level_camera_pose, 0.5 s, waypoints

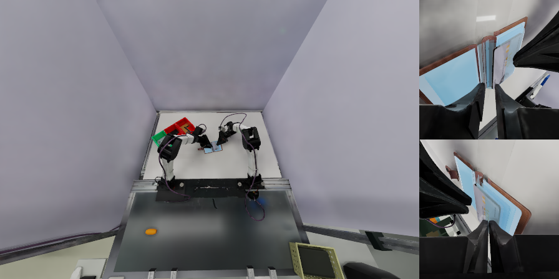R 76 928 513, -79 58 -19, 56 81 14, 0. L 11 925 485, 68 72 15, 70 -69 18, 16. Camera 954, 0 86 51, 100 0 0
R519732378421558481556581514000 L503731371568572515570431518016

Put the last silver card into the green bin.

R521739377427565480563576515000 L505733372567573515570431518009
